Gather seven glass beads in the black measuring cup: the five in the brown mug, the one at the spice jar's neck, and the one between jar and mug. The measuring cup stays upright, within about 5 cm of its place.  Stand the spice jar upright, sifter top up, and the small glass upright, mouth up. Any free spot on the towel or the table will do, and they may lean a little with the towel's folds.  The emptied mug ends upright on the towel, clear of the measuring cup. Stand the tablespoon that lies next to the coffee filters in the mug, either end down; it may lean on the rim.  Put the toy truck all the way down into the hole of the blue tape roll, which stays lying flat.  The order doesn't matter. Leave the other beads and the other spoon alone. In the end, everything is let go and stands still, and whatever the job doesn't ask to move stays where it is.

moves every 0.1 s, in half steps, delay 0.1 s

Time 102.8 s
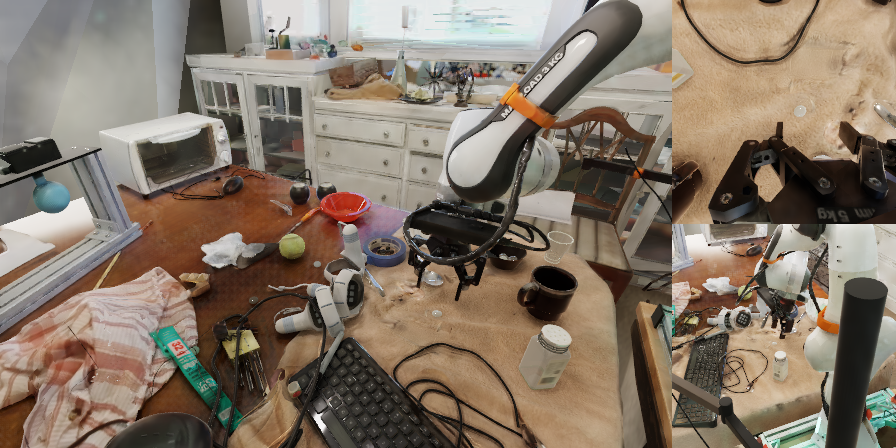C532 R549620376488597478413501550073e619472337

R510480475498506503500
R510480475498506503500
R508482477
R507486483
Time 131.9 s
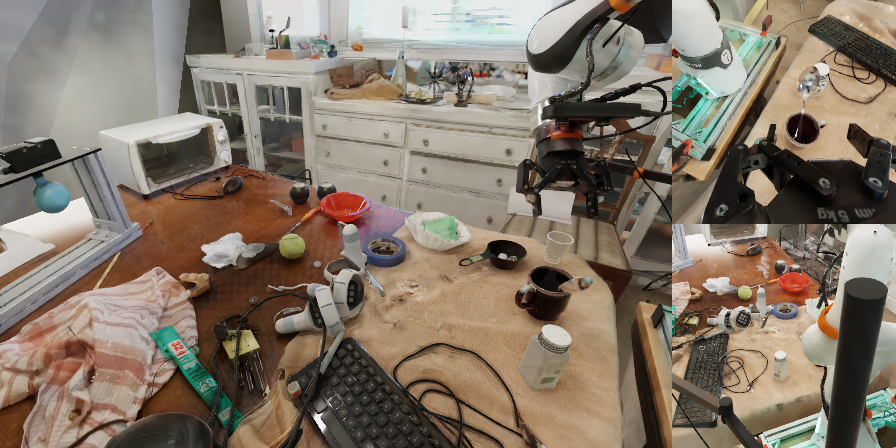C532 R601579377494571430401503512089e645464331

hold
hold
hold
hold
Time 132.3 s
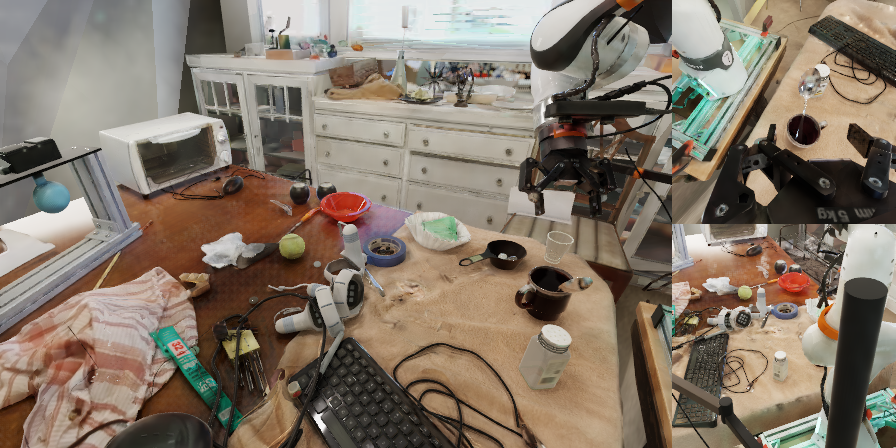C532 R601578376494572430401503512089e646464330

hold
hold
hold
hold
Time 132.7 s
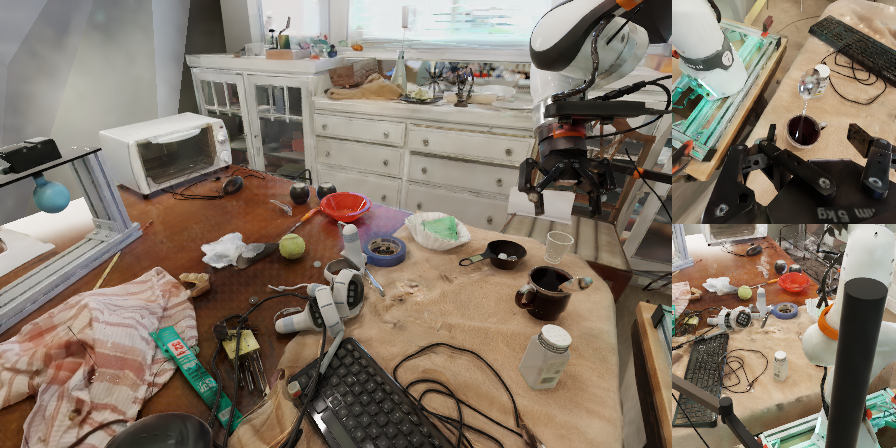C532 R601578376494572430401503512089e646464330

hold
hold
hold
hold
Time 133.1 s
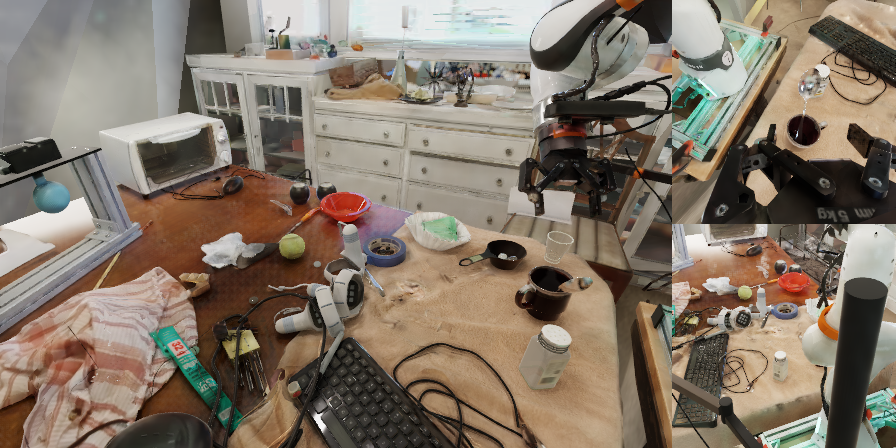C532 R601578376494572430401503512089e646464330

hold
hold
hold
hold
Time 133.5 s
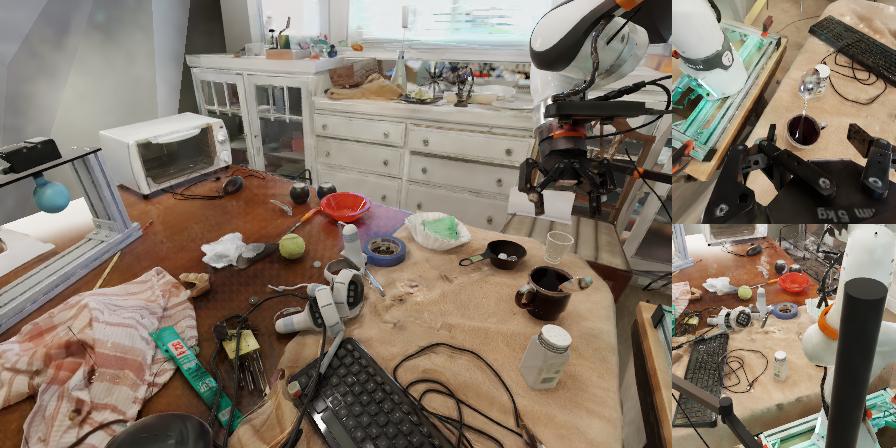C532 R601578376494571430401503512089e646464330

hold
hold
hold
hold
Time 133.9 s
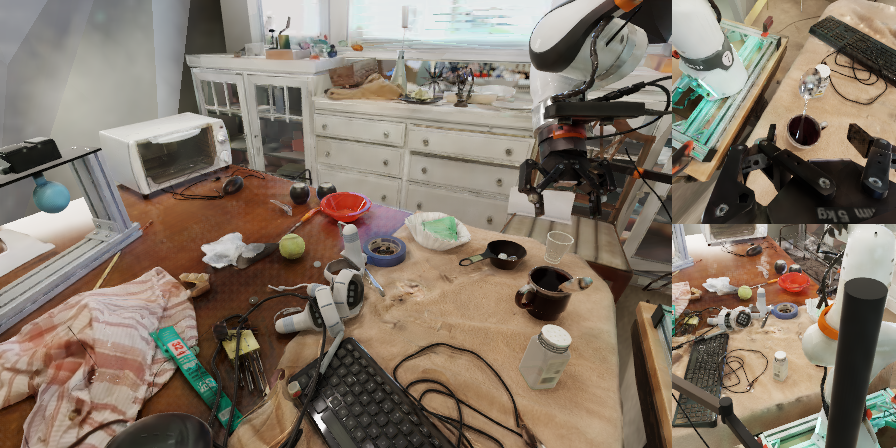C532 R601579376494571430401503512089e646464331

done
